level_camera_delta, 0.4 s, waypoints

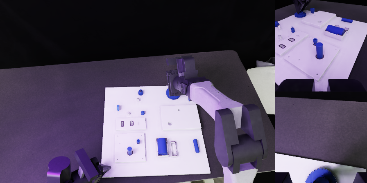R 151 781 541, -15 74 66, 98 2 20, 30. L -107 798 223, 75 38 54, 58 2 -81, 0. Camera 814, 0 82 57, 100 0 0

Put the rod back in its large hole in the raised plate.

R500504499498501500485 L499509494497499502500
